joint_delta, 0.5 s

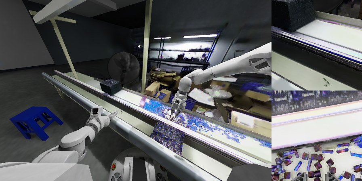R joints 49 -45 -153 -85 12 21 50, 371 -326 166, 0 -1 -100, 68 73 0, 22. L joints 110 0 -2 -162 -1 60 -1, 311 239 256, 89 0 -46, 0 -100 0, 118. Base. Camera -116 26 709, 86 0 -51, 0 -100 0

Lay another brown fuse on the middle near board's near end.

R470515513570487564493502 B500500500
